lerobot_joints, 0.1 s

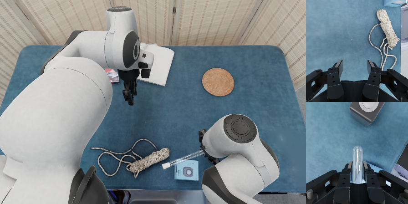R joints 61 -20 -58 -163 -33 147 56, 347 -188 113, 0 0 -100, -93 -38 0, 18. L joints -35 27 25 -102 -18 104 46, 534 94 163, -38 -4 -92, -92 7 38, 48. Camera 230 -7 857, 38 3 -92, 5 -100 -1
{"right_j1.pos": 60.7, "right_j2.pos": -20.2, "right_j3.pos": -57.8, "right_j4.pos": -162.9, "right_j5.pos": -33.0, "right_j6.pos": 147.4, "right_j7.pos": 56.1, "right_grip.pos": 22, "left_j1.pos": -34.9, "left_j2.pos": 27.0, "left_j3.pos": 24.8, "left_j4.pos": -101.5, "left_j5.pos": -17.9, "left_j6.pos": 103.5, "left_j7.pos": 46.2, "left_grip.pos": 57}

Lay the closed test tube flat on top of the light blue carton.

{"right_j1.pos": 56.5, "right_j2.pos": -25.2, "right_j3.pos": -55.0, "right_j4.pos": -166.7, "right_j5.pos": -37.9, "right_j6.pos": 145.7, "right_j7.pos": 55.8, "right_grip.pos": 0, "left_j1.pos": -34.9, "left_j2.pos": 27.0, "left_j3.pos": 24.8, "left_j4.pos": -101.5, "left_j5.pos": -17.9, "left_j6.pos": 103.5, "left_j7.pos": 46.2, "left_grip.pos": 56}
